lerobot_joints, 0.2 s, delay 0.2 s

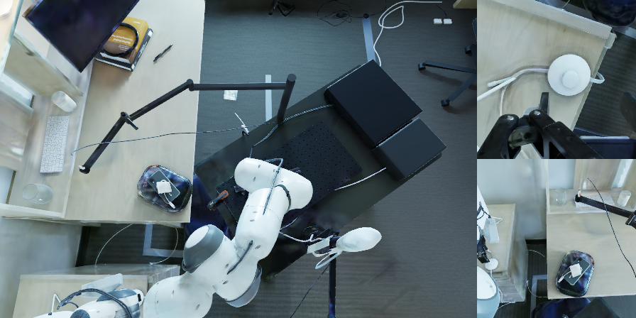R joints 34 48 -38 -95 37 131 -94, 674 29 70, 0 0 -100, -96 29 0, 74. Camera 197 93 1291, -16 -23 -96, -83 56 0
{"j1.pos": 34.5, "j2.pos": 48.1, "j3.pos": -37.8, "j4.pos": -95.4, "j5.pos": 37.4, "j6.pos": 130.7, "j7.pos": -93.5, "grip.pos": 85}

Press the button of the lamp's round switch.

{"j1.pos": 36.0, "j2.pos": 46.7, "j3.pos": -38.7, "j4.pos": -97.8, "j5.pos": 37.8, "j6.pos": 131.3, "j7.pos": -94.0, "grip.pos": 100}
